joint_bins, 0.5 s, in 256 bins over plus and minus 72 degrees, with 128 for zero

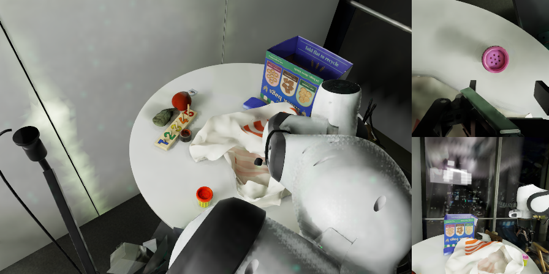R joints 8 -40 -20 -165 -26 125 -68, 305 -90 154, -4 -15 -99, -97 26 0, 71. Camera -213 -4 868, 60 28 -75, 44 -90 2

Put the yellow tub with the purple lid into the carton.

128 128 128 128 129 128 128 208
